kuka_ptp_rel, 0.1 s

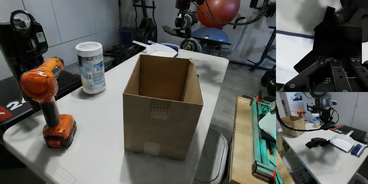R joints -20 6 2 -105 1 113 -29, 567 -188 219, 1 1 -100, -17 98 0, 12. Camera 305 753 434, 39 -73 -56, -87 -49 3

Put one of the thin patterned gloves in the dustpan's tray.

PTP_REL {A1 -0.48, A2 4.59, A3 -0.32, A4 5.72, A5 0.07, A6 -1.15, A7 -0.82}
GRIP(2.9)
